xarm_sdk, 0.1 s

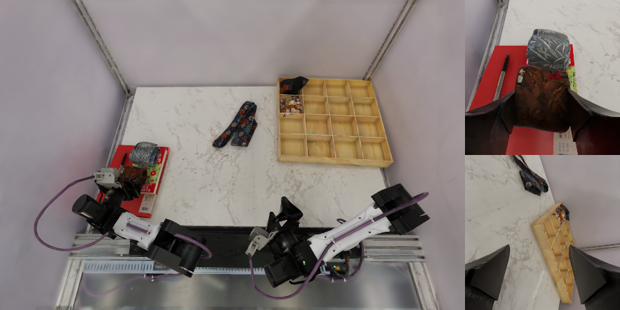R 90 -104 155, 90 42 -14, 31 -36 88, 83. L 211 414 128, 98 -5 -19, -5 -100 3, 64. Camera -165 13 955, 49 3 -87, 1 -100 -3
right.set_servo_cartesian([90.2, -103.8, 155.4, 99.2, -26.9, 111.0])
right.set_gripper_position(841)
left.set_servo_cartesian([210.5, 414.4, 128.4, 171.0, -79.1, 6.2])
left.set_gripper_position(648)

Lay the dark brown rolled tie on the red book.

right.set_servo_cartesian([90.3, -103.8, 155.3, 99.2, -26.9, 111.0])
right.set_gripper_position(847)
left.set_servo_cartesian([212.3, 408.5, 113.2, 158.1, -78.4, 18.4])
left.set_gripper_position(247)
